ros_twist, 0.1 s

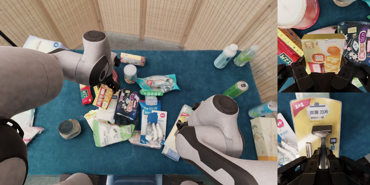R 260 -213 109, -13 6 -99, -50 -86 1, 10. L 455 164 119, -13 2 -99, -30 -95 2, 69. Camera 147 2 851, 38 1 -93, 6 -100 2

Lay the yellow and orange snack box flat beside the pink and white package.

right_twist: {linear: {x: -0.011, y: -0.066, z: 0.001}, angular: {x: 0.00, y: 0.00, z: 0.00}}
right_gripper: {position: 0.000}
left_twist: {linear: {x: -0.007, y: 0.007, z: 0.066}, angular: {x: 0.00, y: 0.00, z: 0.00}}
left_gripper: {position: 0.069}
